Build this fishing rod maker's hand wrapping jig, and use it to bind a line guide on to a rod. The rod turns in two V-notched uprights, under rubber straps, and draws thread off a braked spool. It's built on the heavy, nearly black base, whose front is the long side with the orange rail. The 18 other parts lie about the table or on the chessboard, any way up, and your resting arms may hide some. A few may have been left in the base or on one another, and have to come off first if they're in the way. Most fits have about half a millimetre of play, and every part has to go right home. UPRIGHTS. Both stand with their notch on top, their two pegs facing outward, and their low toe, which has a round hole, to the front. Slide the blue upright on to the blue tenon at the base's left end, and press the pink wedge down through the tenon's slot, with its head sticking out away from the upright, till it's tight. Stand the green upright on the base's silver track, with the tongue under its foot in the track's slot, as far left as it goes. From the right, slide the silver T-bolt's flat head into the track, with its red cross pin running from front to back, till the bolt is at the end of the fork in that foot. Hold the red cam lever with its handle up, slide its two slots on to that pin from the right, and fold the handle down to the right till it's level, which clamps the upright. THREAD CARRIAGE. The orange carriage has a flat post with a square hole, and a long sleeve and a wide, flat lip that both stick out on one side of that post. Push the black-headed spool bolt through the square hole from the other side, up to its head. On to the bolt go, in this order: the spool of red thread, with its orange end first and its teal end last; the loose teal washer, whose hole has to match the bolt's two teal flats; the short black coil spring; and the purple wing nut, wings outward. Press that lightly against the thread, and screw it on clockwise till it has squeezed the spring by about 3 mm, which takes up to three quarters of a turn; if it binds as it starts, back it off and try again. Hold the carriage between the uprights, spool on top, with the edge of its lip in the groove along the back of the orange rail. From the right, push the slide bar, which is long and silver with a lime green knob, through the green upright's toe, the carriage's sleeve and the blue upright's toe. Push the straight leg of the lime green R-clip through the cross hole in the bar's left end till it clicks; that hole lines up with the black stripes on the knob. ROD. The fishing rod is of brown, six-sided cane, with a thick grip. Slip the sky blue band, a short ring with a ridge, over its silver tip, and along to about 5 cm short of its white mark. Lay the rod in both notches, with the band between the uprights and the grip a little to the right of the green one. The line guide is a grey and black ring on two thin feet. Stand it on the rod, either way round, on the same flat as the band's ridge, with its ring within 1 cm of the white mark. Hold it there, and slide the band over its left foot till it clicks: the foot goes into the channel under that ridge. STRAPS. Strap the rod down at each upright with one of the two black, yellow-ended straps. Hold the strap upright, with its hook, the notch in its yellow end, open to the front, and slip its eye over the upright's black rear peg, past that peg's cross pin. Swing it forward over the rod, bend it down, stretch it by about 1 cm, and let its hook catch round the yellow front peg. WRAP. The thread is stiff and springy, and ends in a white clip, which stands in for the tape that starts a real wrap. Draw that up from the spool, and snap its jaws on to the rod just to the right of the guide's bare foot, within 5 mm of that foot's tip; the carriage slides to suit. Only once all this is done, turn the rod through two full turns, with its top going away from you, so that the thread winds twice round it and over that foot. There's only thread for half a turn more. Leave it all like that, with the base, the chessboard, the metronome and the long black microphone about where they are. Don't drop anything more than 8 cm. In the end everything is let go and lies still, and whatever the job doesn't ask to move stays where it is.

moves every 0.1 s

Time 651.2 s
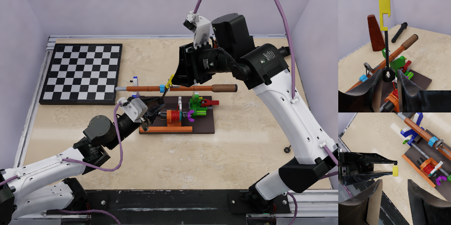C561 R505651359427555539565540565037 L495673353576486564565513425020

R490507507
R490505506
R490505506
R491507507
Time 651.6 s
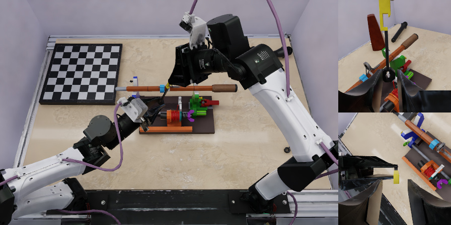C561 R503653360426555539564539566037 L495674353576487564565513425020

R493506506
R495504505
R496502503
R497501502
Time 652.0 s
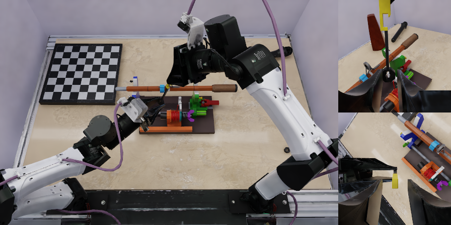C561 R502654361426555539564540565037 L495674353576487564565513425020

R497501502
R498502502
R498502501
R499502501
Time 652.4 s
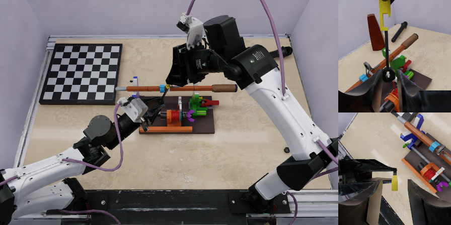C561 R501654361426555539564540565037 L495674353576487564565513425020

hold
hold
hold
R500499499501500500462
